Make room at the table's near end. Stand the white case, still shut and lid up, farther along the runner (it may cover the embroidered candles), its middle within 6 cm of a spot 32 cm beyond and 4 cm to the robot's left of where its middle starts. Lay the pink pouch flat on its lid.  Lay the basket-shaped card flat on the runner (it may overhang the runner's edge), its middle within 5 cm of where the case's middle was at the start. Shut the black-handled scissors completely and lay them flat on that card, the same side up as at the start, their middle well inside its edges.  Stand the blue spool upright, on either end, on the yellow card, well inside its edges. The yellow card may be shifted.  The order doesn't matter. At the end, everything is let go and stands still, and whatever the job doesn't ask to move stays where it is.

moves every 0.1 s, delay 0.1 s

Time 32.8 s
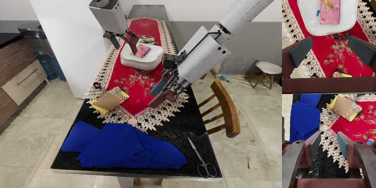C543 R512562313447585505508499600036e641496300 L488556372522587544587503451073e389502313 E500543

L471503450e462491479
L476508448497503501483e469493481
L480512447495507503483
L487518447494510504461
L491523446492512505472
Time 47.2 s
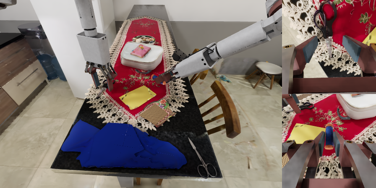C543 R520569346447570548566499575018e642482284 L469580348500600500591500460056e388515320 E500543

L511500518500500500509e517496502
L508500514500500500510e514495501
L505499511500500500506
L503499505
hold
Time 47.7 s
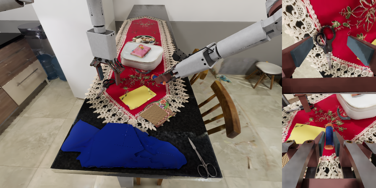C543 R520569346447570548566499575018e642482284 L472581356500600500591500460071e395515321 E500543

hold
hold
R498498499506492494490 L499502502500499500500
R495495498513484488490 L498504503500497500500
R491493496520474481490 L497507503500495501500
R489492495525467475490 L496509504500495501500
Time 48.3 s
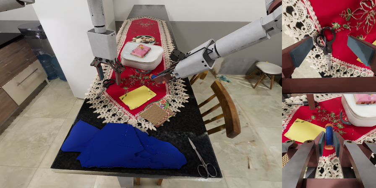C543 R519567345448570548550479584018e641482285 L472582357500600500592500462071e395515321 E500543

R488492495526465475490 L496507504500496500500
R489493495526465475490 L497505504500497500500
R490494495526466475490 L499501502500498500489
R489495495526465475490 L499498500500499500489
R488497494526465474490 L500496500500500500481
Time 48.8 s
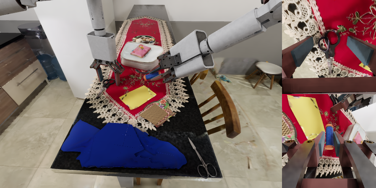C543 R514563344450570550470431566018e636482288 L471584358499600500595501468066e394515321 E500543

R487498493525465473490 L500496500500500500487
R485500493525465473490 L500497500500500500482
R485503493524465473490 L500497500500500500488
R487507493524465472490 L500498500500500500481
R488509494525465473490 L500500500500500500487
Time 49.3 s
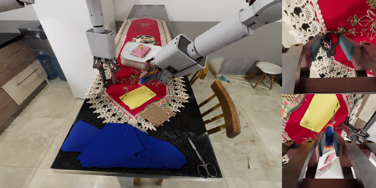C543 R507563341452571551414449491018e628481292 L471582359500600501595501468041e394515321 E500543

R489511494525465473490 L500500500500500500488
R490511494524465472490e481493500 L500500500500500500488
R493511496514479483490e485494499 L500494500500500500488
R496512498505493495490 L500488500
R498512499 L500480500
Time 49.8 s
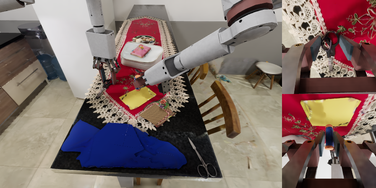C543 R501567339454571554424499436018e620479293 L471581359499600500595501468040e395514321 E500543

R500513499 L500473500
R500510500 L501476500
R500508499 L501482500
R500504499500501500516e495496497 L501491500
R500502500500501500516e496495495 L501497501
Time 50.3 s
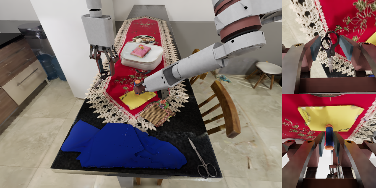C543 R501572339454570554424500435019e618479294 L470571359499600500595501468040e397509319 E500543

R500500500500500500528
R501500500499500500518
R501500500500500500511
hold
hold
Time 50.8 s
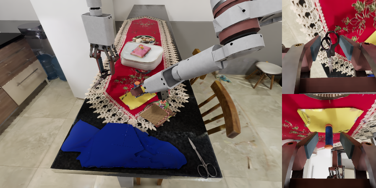C543 R501573338454571554424500435048e618478293 L471570359499600500595501468040e398509319 E500543

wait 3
R505491494 L505492496
R511483487 L510484493
R523472481 L520475489
R533466476 L526470485
R547469480500500500509 L539478477500511500490
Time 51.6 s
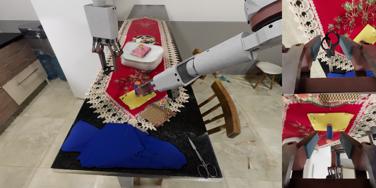C543 R508565332454571553424500435048e628477286 L476563355499600500595501468040e404505317 E500543

R558474485500500500509 L549488472500521500490
R562476488500501501512e571520455 L553496469500524500490
R562476488500501502508e568527451 L554499468500524500490
R563477488501501501511 L554501468500524500490
R563477488501501501508 L554502468500523500490e545494486
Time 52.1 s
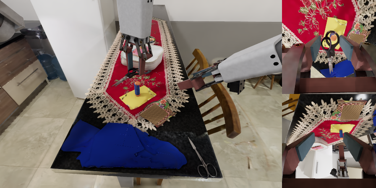C543 R539552323454571553425501434062e661487265 L502558340499600500576501435040e424501315 E500543

R562476487500501502512 L547519472500516500490e536499490
R561476487500501502508 L539534477501510500490
R548481490500500502509 L528544482500505501490
R536485493500500501505 L521548486
R518492497e508513486 L510535493
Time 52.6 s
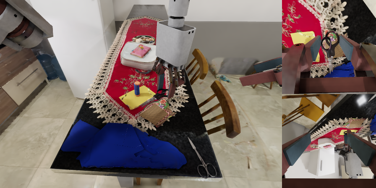C543 R568543317454572553425500434076e684509247 L524571328500600500559500420040e439504312 E500543

R504497500 L502520497
L500511499
L500508500e498497499
L500505500500500500514e498495498
L499501501501500500510
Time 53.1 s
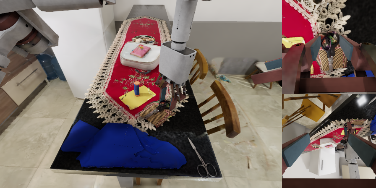C543 R571541316454571553424500435077e686512244 L526581327499600500560500420041e441507314 E500543

L500500500500500500518
L500500500500500500510
L500500500500500500507
hold
hold
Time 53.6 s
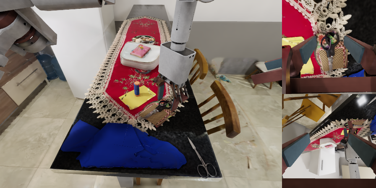C543 R571541316454571553424500435077e686512244 L525581327499600501559501420059e441506313 E500543

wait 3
L500493500
L500485500
L501475500
L501467500
L501464500500500499513
L501464500500500499513
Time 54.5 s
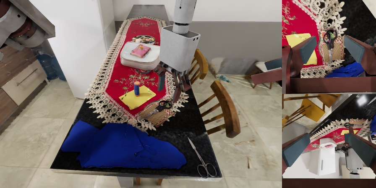C543 R571541316454571553424500435077e686512244 L525570327499600500560501420060e442502310 E500543

L500472500500500500515
L501480500501500500508e505487488
L501490500501500500505e502491492
L500497501
hold
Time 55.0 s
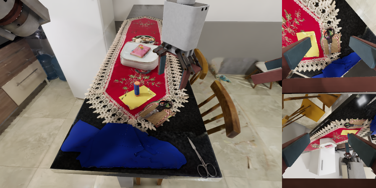C543 R571541316454571553424500435077e686512244 L525558327500600501559501419077e444497305 E500543

hold
hold
hold
hold
hold
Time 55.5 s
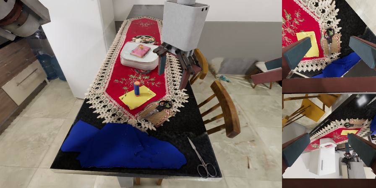C543 R571541316454571553424500435077e686512244 L525558327500600501559501419077e444497305 E500543

hold
hold
hold
hold
hold
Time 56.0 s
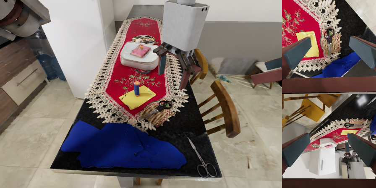C543 R571541316454571553424500435077e686512244 L525558327500600501559501419077e444497305 E500543

hold
hold
hold
hold
hold
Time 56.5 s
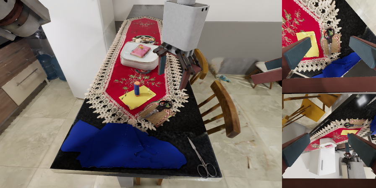C543 R571541316454571553424500435077e686512244 L525558327500600501559501419077e444497305 E500543

done
